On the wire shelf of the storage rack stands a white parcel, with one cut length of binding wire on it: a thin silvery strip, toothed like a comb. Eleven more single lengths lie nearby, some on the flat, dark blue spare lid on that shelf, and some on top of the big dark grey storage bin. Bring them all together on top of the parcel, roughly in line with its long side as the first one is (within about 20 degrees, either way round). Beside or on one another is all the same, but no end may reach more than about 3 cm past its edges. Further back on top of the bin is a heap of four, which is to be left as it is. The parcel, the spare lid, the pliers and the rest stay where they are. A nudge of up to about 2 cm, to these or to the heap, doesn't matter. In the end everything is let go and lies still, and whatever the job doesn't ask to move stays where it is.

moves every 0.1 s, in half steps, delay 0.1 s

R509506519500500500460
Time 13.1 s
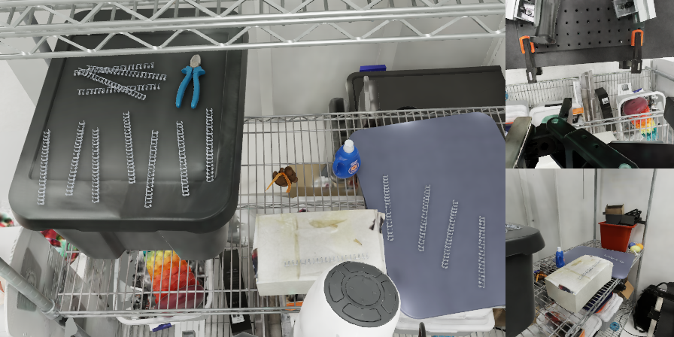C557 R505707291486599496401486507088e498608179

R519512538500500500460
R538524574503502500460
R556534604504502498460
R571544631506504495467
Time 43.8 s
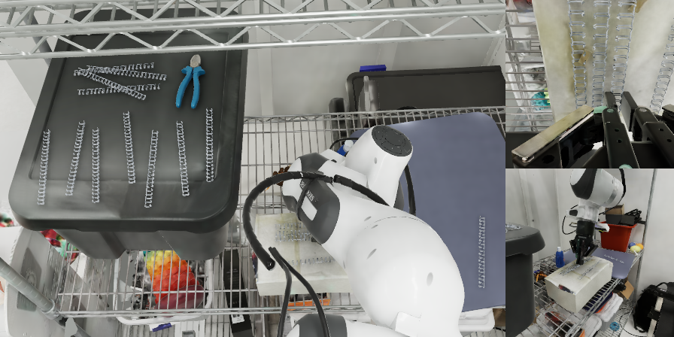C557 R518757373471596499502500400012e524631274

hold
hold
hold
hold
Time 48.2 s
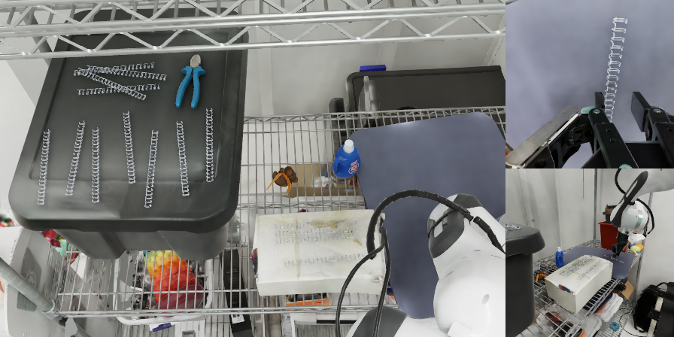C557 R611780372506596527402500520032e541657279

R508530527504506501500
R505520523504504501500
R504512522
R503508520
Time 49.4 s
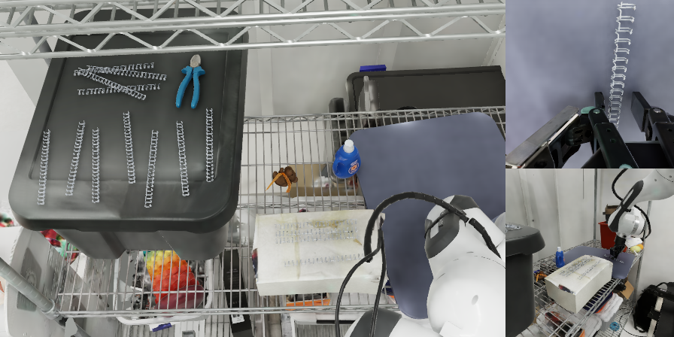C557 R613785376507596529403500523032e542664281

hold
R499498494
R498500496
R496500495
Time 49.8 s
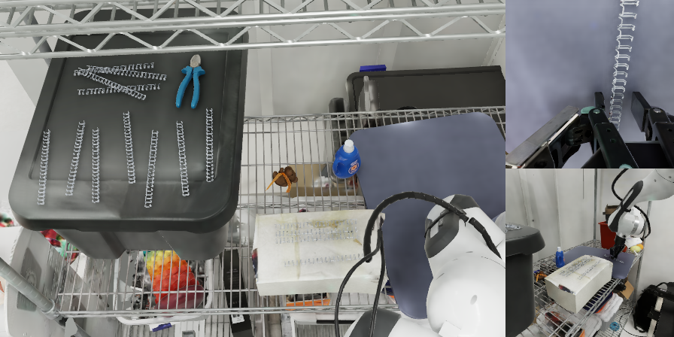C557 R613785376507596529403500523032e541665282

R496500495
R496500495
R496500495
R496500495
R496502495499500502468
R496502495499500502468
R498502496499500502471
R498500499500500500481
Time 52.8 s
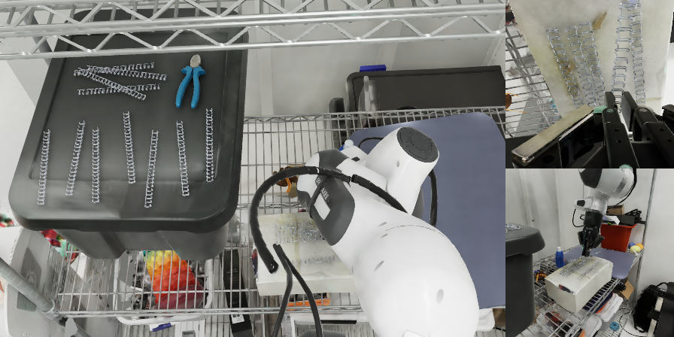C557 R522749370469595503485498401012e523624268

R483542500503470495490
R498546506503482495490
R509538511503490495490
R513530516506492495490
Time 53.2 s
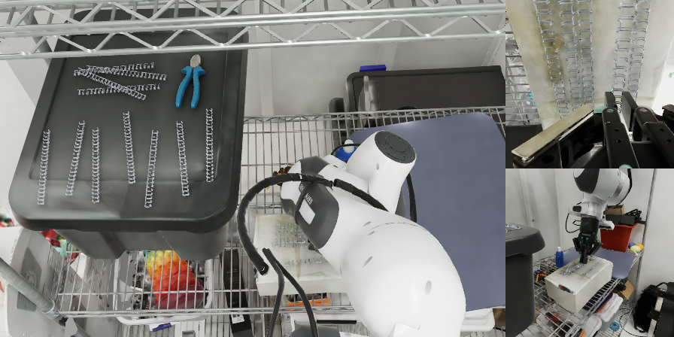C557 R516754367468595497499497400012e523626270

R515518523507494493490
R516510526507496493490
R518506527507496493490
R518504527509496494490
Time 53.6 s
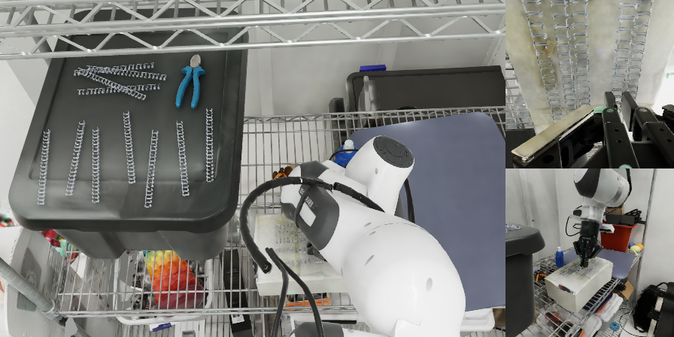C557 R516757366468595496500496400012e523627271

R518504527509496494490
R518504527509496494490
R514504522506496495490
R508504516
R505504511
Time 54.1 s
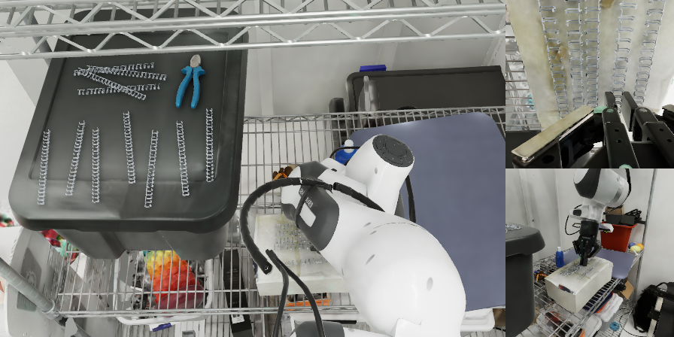C557 R517757368470595499501499400012e524628271

R501502506
hold
hold
hold
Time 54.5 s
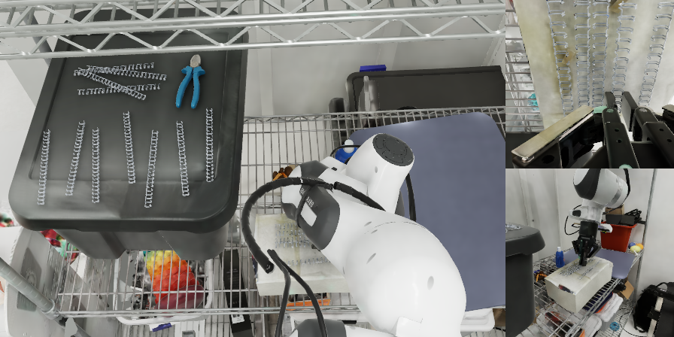C557 R518758370471596499502500400012e524629272

hold
hold
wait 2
R500498497500500500520
R500498497500500500520
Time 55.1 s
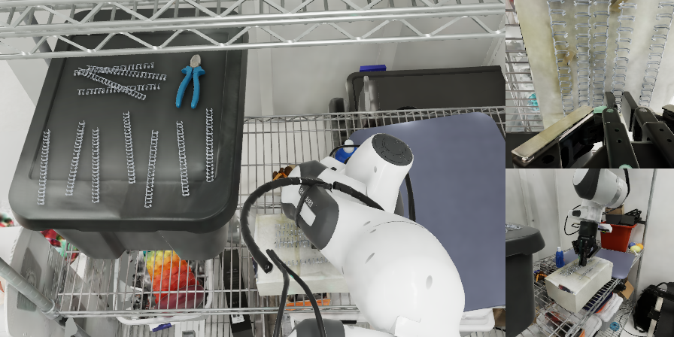C557 R518758370471596499502500400012e524629272

R500498497500500500520
R500498497500500500511
hold
hold
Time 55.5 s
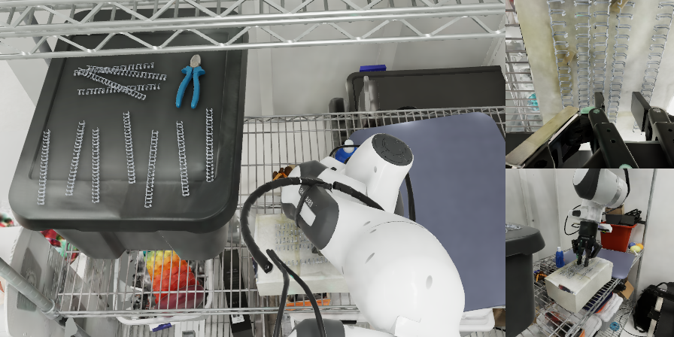C557 R518758370471596499502500400032e524629272

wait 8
R500476497
R500456497
R498416496499510502500
R495384494497520500500
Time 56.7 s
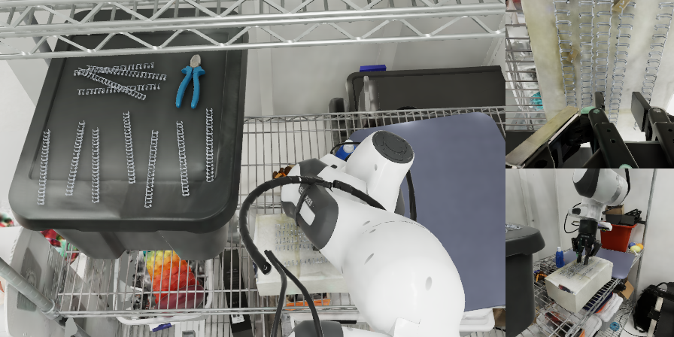C557 R519755371472596501502501400032e523627270

R490352490495540504500
R488332486497556505500
R483324483495570507500
R481324482495578507500
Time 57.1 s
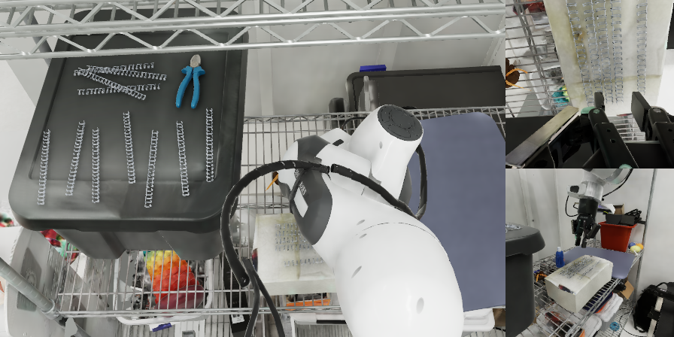C557 R519735373473596507484503401032e518618263

R464336489494584505500
R444346500494586505500
R407374517495586507500
R379400532495586507500
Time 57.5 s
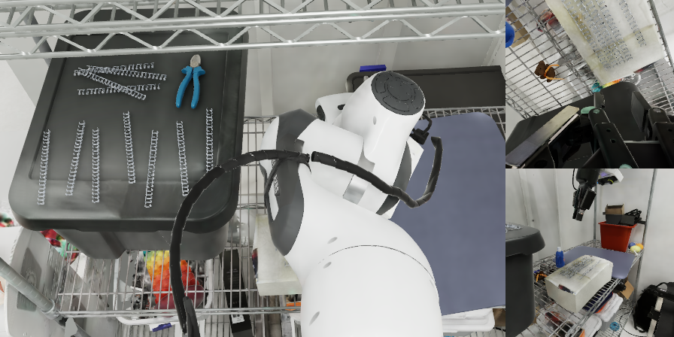C557 R515709374478596518446503416032e509609251

R362438547495588507500
R361468561498588503500
R370490570498588503500
R382500573499588502500
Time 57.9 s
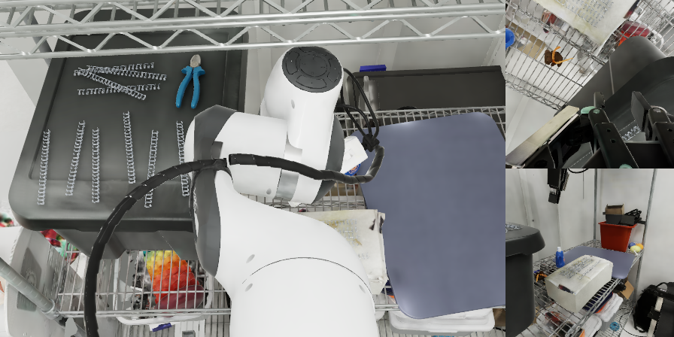C557 R493697380485596525416501446032e501606247

R401504574500580503500
R415508575500570503500
R433510570499554504500
R447510565499542504500
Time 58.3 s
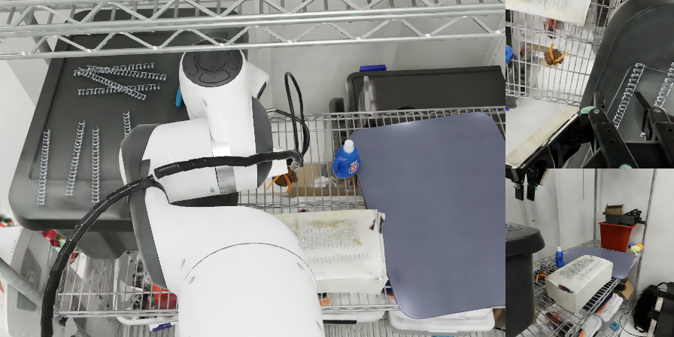C557 R476696386495596529402501480032e497608251

R461512555498526503500
R470512545497516500500
R480512535496510499500
R486510527494508498500
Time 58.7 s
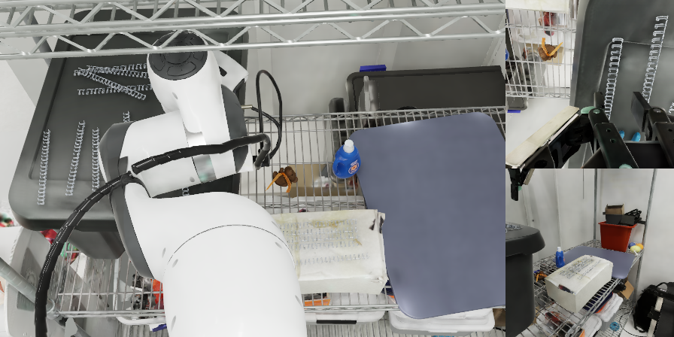C557 R469696392497595532400500491032e495611256

R492510521494508498500
R497510518494506498500
R501512516494506498500
R504512512494506498500
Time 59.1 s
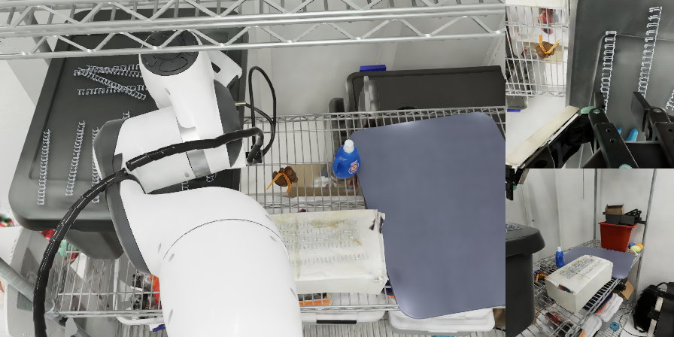C557 R467695393497595532400500492032e495612258

R504512512494506498500
R502512511494506498500
R500510510496504499500
R500508510
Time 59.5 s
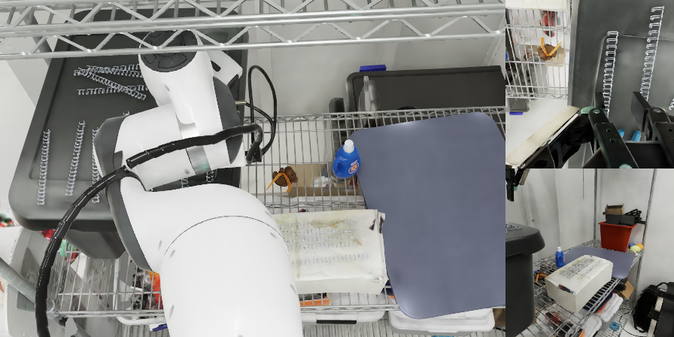C557 R467696394498595530400500494032e495612259

R500504507
hold
hold
R501496496
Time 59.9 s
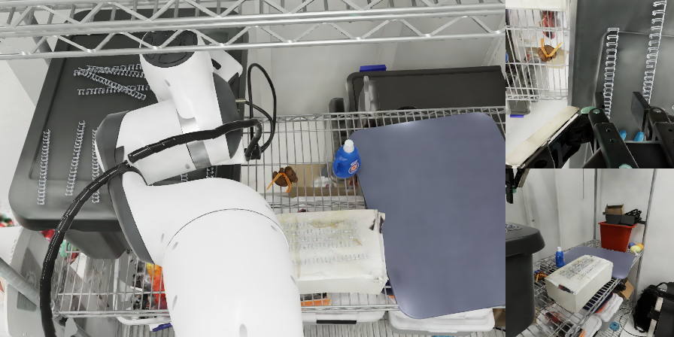C557 R467697395499596529400500495032e494614261

R501496496
R501498496
R501498496
R501498496
R501498496
R502498494
R500512507
R501526520
R499546536
R496564551
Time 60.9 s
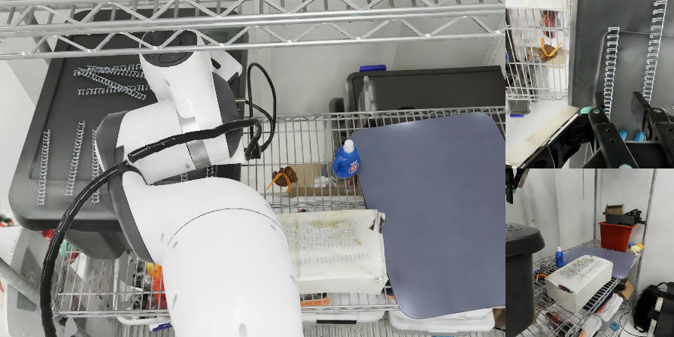C557 R467698396499596529400500495032e494614262

R494570557
R491568557
R493556551
R493544544505502503500
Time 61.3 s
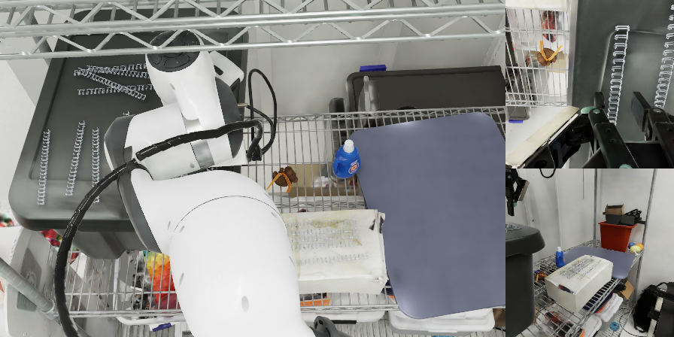C557 R468707399500596527400501495032e494619267

R493530537505502503500
R492520531506500502500
R492512529506500502500
R493510524506500502500
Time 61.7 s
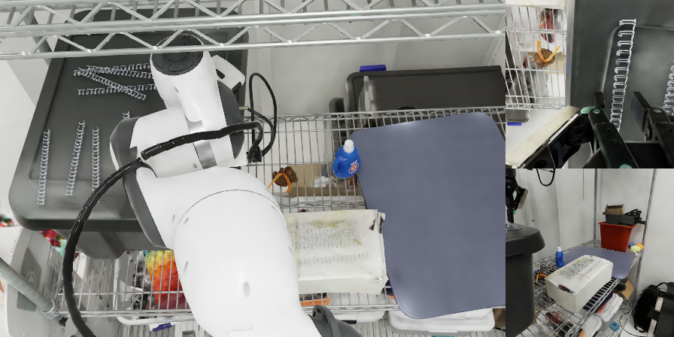C557 R467711402500596526400501495032e494621271

R494508523506500502500
R497508522506500502500
R497508522506500502500
R497508522506500502500
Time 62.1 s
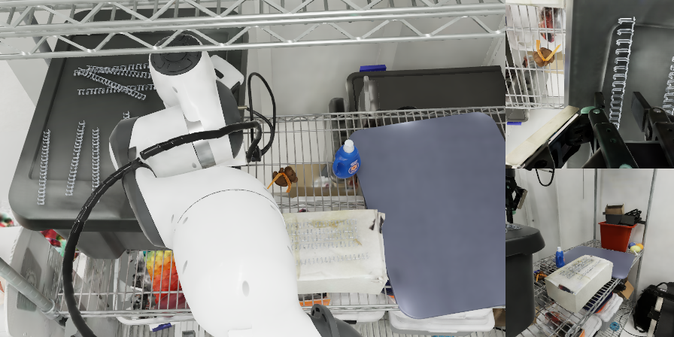C557 R467712402500596527400501495032e494622271

R496508519
R496506512
R497502508
hold
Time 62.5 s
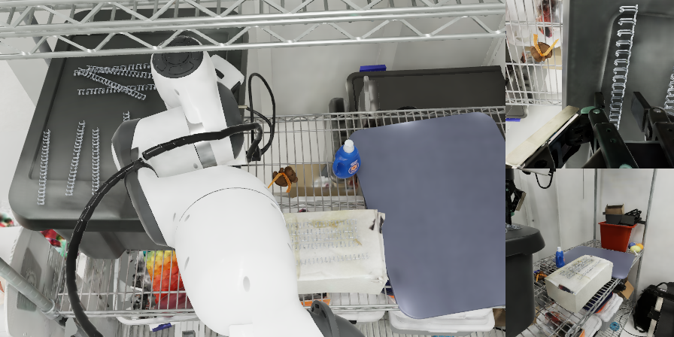C557 R467713405499596529400501495032e494623272

hold
hold
hold
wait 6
R501502496500500500468
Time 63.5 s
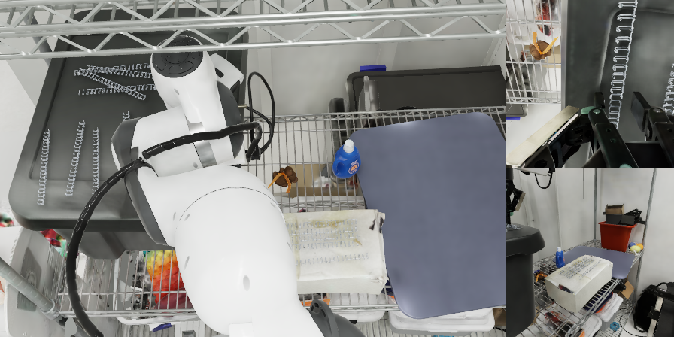C557 R467713405499596529400500495032e494623272

R501502496500500500468
R501502496500500500471
R501502496500500500481
R501502496500500500488
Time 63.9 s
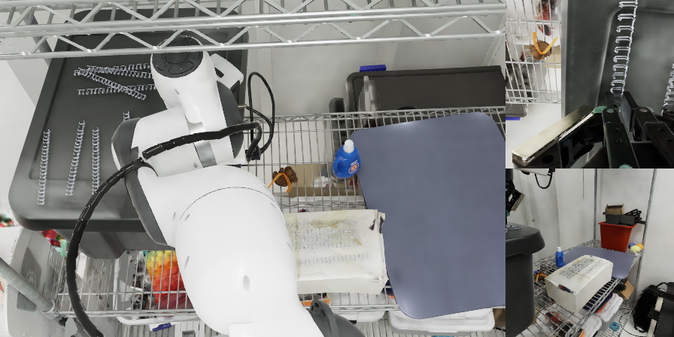C557 R467713405499596529400500495012e494623272

R501502496500500500488
R502480497500500500488
R503458495
R526430477499492502490
R551406460499484502490
R589418426496466502490
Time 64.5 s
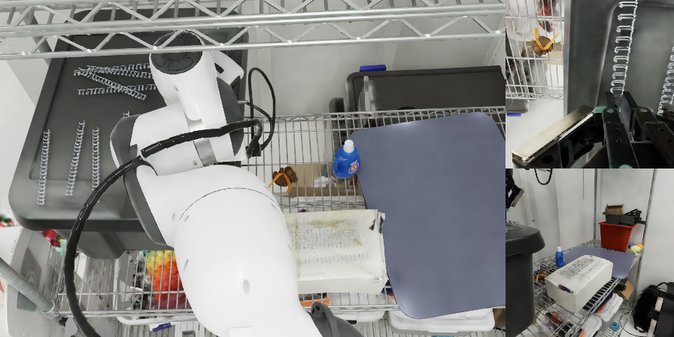C557 R468708405499595531400501494012e495621270

R614440394493452503490
R629468373493438503490
R632486363494430501490
R626498364496424502490
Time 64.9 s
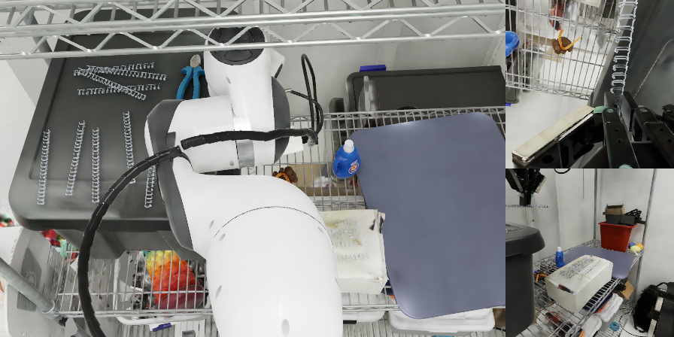C557 R486699395493595529404501473012e500613260

R619504366499422502490
R609526374499422504490
R600544380499422504490
R574582403499420504490
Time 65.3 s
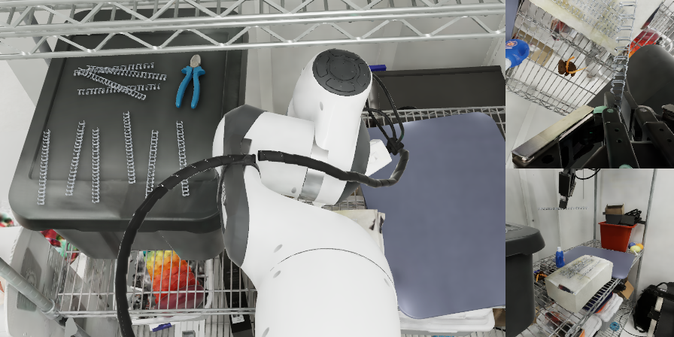C557 R508702378484596523420501440012e505607249

R553612425499420504490
R521638453500420507490
R502654480501420508490
R492652501503422510490
